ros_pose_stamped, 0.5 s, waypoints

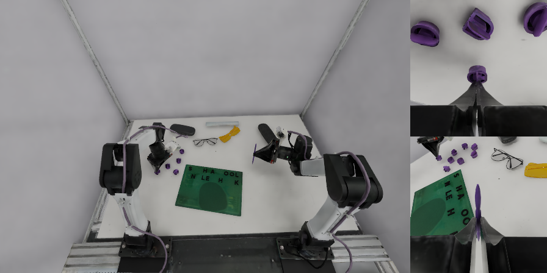R 364 -166 133, 37 92 -9, 86 -38 -33, 6. L 330 315 49, 0 0 -100, -67 -74 0, 1. Camera -115 52 825, 64 3 -76, 1 -100 -3
right_pose: {position: {x: 0.3644, y: -0.1657, z: 0.1334}, orientation: {x: -0.672, y: -0.302, z: -0.488, w: 0.468}}
right_gripper: {position: 0.0063}
left_pose: {position: {x: 0.3302, y: 0.3147, z: 0.0485}, orientation: {x: 0.934, y: -0.359, z: -0.001, w: 0.001}}
left_gripper: {position: 0.0009}

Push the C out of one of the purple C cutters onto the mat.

right_pose: {position: {x: 0.3645, y: -0.1657, z: 0.1336}, orientation: {x: -0.672, y: -0.302, z: -0.489, w: 0.467}}
right_gripper: {position: 0.0000}
left_pose: {position: {x: 0.3369, y: 0.3142, z: 0.0352}, orientation: {x: 0.983, y: -0.186, z: -0.004, w: 0.001}}
left_gripper: {position: 0.0000}
